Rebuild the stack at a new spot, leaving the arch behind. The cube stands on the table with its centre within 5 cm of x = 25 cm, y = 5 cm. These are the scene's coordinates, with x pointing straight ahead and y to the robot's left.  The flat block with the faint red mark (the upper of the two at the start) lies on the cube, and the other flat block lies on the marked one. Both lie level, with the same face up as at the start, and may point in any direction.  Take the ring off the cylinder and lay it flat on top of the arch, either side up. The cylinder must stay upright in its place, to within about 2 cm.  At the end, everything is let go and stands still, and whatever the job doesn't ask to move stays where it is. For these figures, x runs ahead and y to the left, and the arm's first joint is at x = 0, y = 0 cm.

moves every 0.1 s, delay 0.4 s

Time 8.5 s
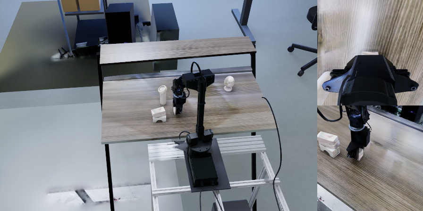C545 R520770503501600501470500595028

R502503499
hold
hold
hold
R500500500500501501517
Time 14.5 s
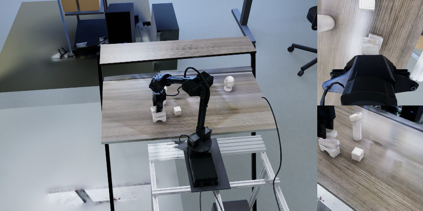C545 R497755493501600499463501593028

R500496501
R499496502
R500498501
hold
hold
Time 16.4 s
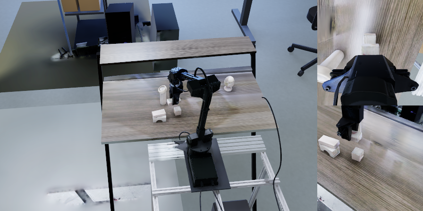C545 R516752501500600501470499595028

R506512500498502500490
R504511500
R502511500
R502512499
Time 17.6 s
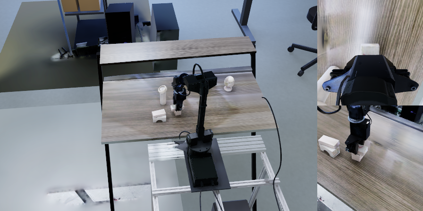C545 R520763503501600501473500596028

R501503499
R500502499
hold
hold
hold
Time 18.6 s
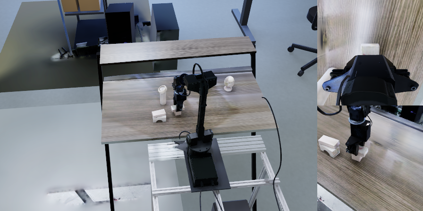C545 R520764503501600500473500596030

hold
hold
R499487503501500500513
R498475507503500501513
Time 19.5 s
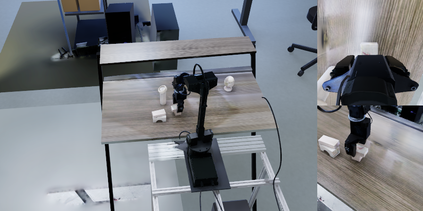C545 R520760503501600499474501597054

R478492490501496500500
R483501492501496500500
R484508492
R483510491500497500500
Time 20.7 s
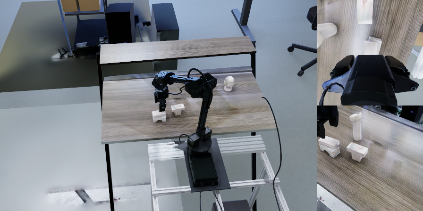C545 R499752494500600500469500595055

R499506499
R498503499
R498501499
R498501499
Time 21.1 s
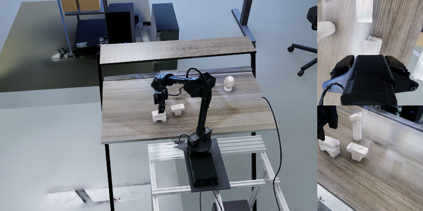C545 R499755493500600500469500595055

R498501499
R498501499
hold
hold
hold
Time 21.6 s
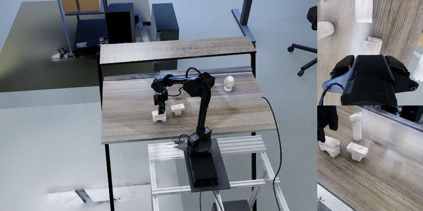C545 R499756493500600500469500595055

hold
R500508500500501500500
R501515500500503500500
R502518498
R501516499
R501512500
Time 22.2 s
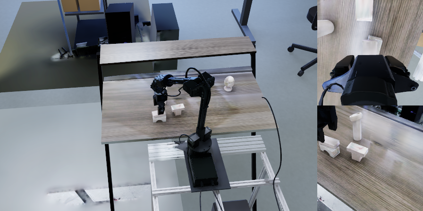C545 R498756493500600501468499595055

R501508499
R501504500500500500463
R500501500500500500463
R500500500500500500476
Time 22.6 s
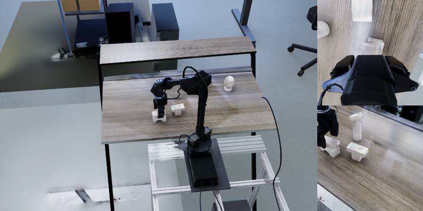C545 R498763493500600501470499595055

R500500500500500500490
R500500500500500500490
R501500500500500500490
R498493503501500501490
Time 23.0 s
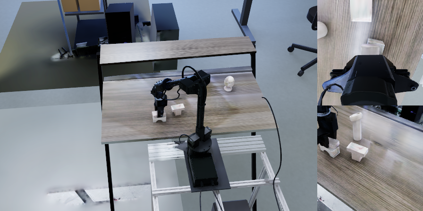C545 R498764493500600501470499595028

R496487506502500501490
R497479505501500500490
R498474503499500499490
R498480502
R498490502
R499496501
R499496501
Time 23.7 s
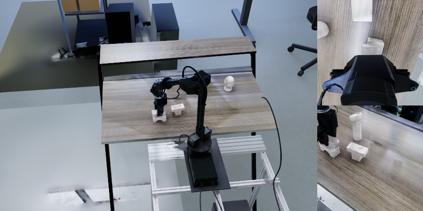C545 R498761493501600499470501596028

R500496501
R500496501
R499497501
hold
hold
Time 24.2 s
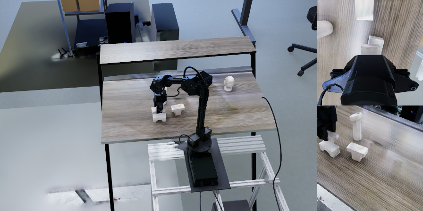C545 R498758494501600499470501596028

hold
hold
R512492504
R522485508
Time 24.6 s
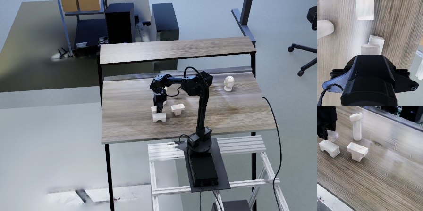C545 R498757494501600499471501596028

R530487512
R537493516501503501490
R538496515500504500490
R533504512499504500490
R526512507499503500490
R520515505499503500490
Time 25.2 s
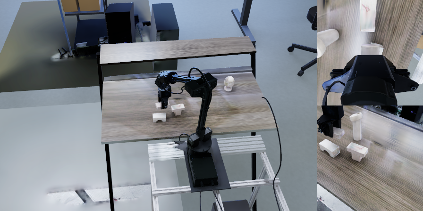C545 R504752497500600501468499595028

R516514504
R514512504
R512511502
R507508501
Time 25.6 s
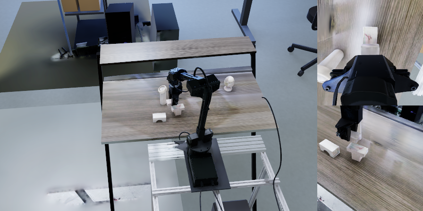C545 R515753501500600501470499595028

R504509500
R502511500
R503512499
R503512499
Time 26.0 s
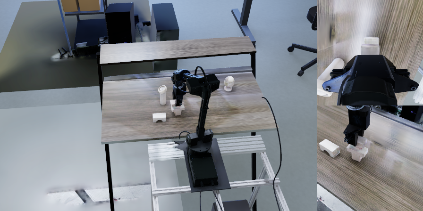C545 R519756503500600501470499596028

R503510499
R502507499
R502505499
R503504500
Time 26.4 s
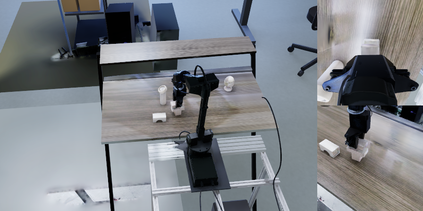C545 R520758503500600501470499596028

R502504500
R502504500
R502503499
R501502499
hold
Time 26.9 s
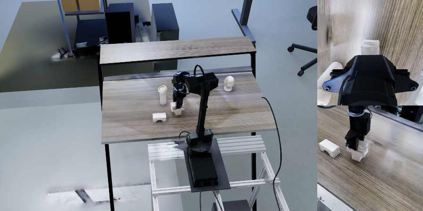C545 R520759503500600501471499596028

hold
hold
R500500500500500500516
R500500500500500500516
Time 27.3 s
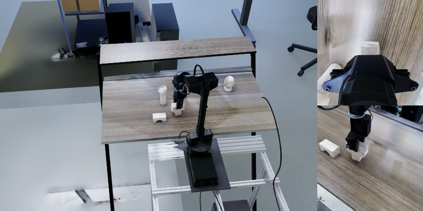C545 R520760503501600500471500596028

R500500500500500500512
hold
hold
hold
hold
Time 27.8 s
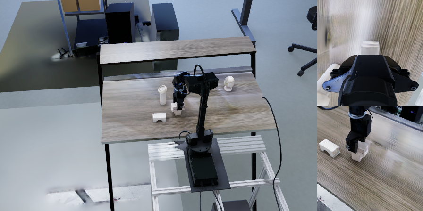C545 R520760503501600500471500596042

R499488503502500500513
R498475506503500501513
R494464509502503493507
R490455512502505486500
R480458516502504484500
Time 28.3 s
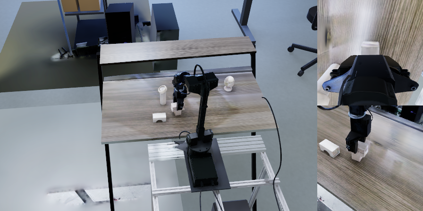C545 R520760503501600500471500596046

R470464519502503484500
R467478521500502484500
R467490520499502485500
R473496516498502489500
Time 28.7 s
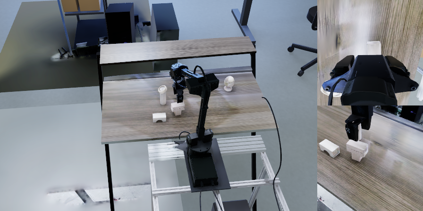C545 R520747507513599501479502598055

R478504512499501490500
R483508510500502490500
R485509507499501492500
R487507506499501493500
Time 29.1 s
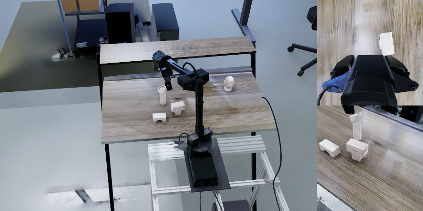C545 R509739515532595500486505599055

R490505505499501494500
R491503503499501496500
R494504501
R497505499
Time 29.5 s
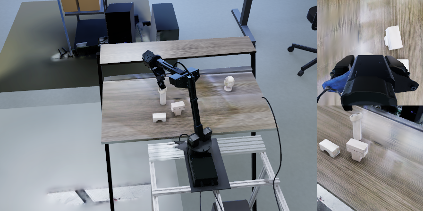C545 R504741519543590498490507599055

R498506499
R498506499
R498504499
R498502498
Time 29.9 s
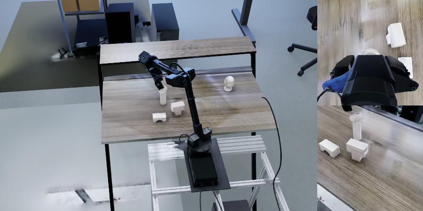C545 R502743521546589496492509599055

R498501499
R498500499
R497499499
R497499499
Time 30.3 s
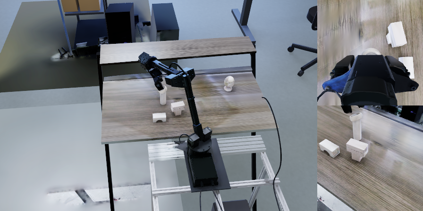C545 R502745521547588496492509599055

hold
hold
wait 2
R503506500501501500500
R507513499502503499500
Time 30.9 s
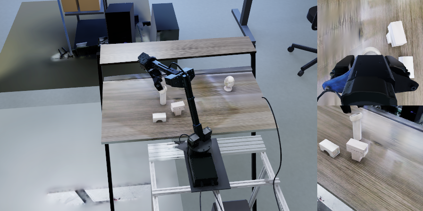C545 R501745520547588496492508599055

R509516499
R510515500
R508511500
R505507499
R504503501500500500476
R504501501500501500476
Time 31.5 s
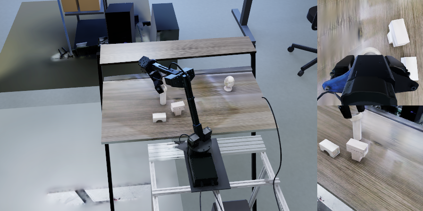C545 R502749520548588498493506600055

R503500501500501501485
R503500501500501501490
R503500501500501500490
R503500501499501500490
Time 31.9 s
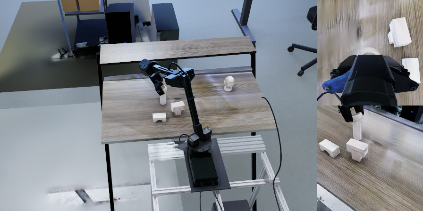C545 R503752519548588498492506599043

R500492503501501501490
R497483504502501502490
R494474503501500501490
R493467502499500499490
R494477502
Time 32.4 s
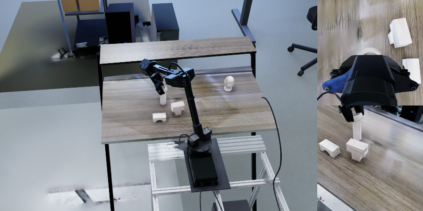C545 R503752520548588498492506600041

R495490501
R498497499
R498497499
R498497499
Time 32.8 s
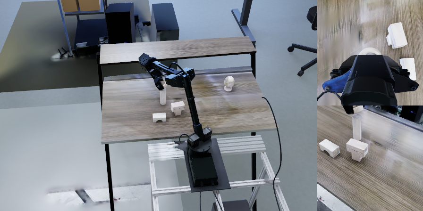C545 R502745521548587497494507600041

R498497499
R498497500
R499498500
hold
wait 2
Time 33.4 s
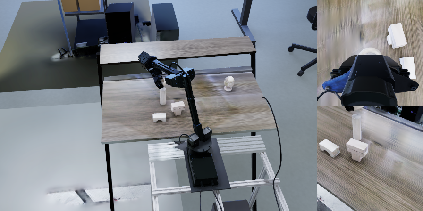C545 R502743521548588497494506600041

R499499485500500507490
R498499471501500514490
R498500464502500515490
R497503463502500513490
R496506463501500512490
R496513466502500512490
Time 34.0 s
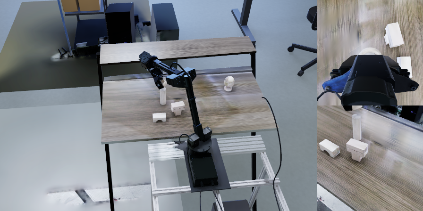C545 R502743518544590496494507600041

R497520470502500513490
R497522471501499512490
R498525479501500510490
R498524487501500509490
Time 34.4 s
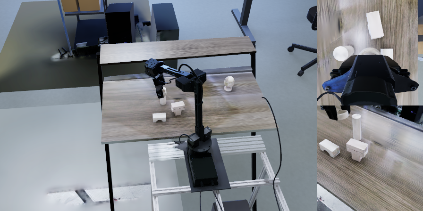C545 R501745504526596498493504600041

R499521491500500507490
R500518493500501506490
R500515496500501505490
R501512496500500503490
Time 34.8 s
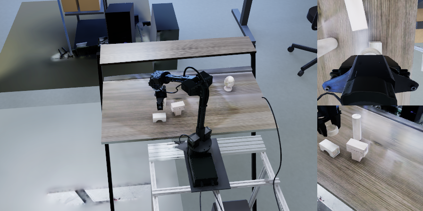C545 R500754495511599500493501600041

R501509497
R501508499
R500509499
R500510499
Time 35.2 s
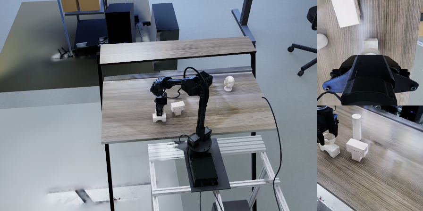C545 R499760492502600500492500600041

R501511499
R501510499
R501507498
R501504499
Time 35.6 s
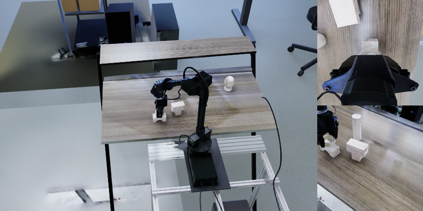C545 R499762492501600501491499600041

R500503499
R500503499
R501503499
R500503499
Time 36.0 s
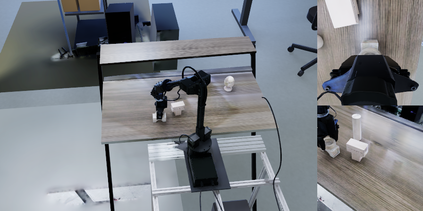C545 R499764492502600501491499600041

R501502499
R501502499
R501502499
hold
R500502500500501501515
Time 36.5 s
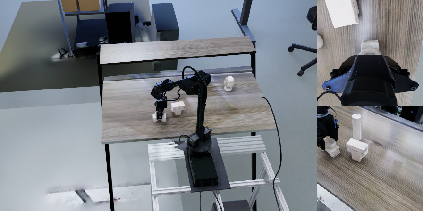C545 R499764492501600501491499600041

R500501500500500501515
R501500499499500499511
R500498502
R500498502
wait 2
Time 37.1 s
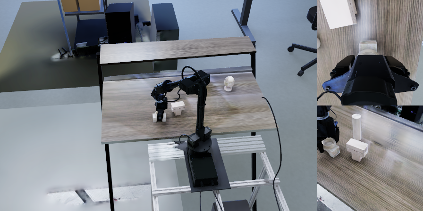C545 R499766491501600501492500600054

R497493503502500501500
R495487507503500502500
R496478505500500501500
R498469502499500499500
R498460502
R498455502
R498471502
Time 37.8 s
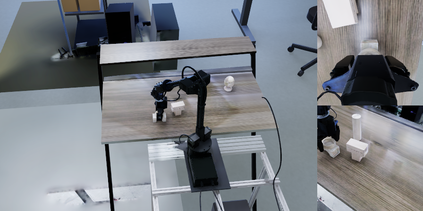C545 R498764492501600500492500600055

R498488502
R500497500
hold
hold
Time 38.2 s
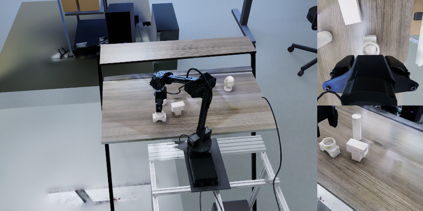C545 R498750493502600499492501600055

hold
hold
hold
hold
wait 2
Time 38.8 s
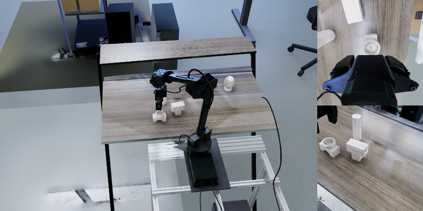C545 R498749493501600499492501600055

hold
hold
hold
hold
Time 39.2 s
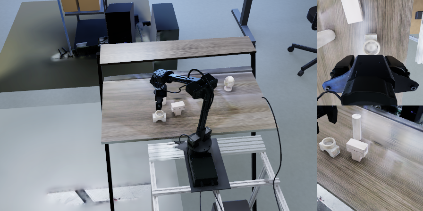C545 R498749493501600500492501600055

hold
hold
hold
hold
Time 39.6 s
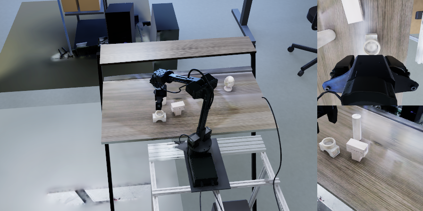C545 R498748493501600500492500600055

done
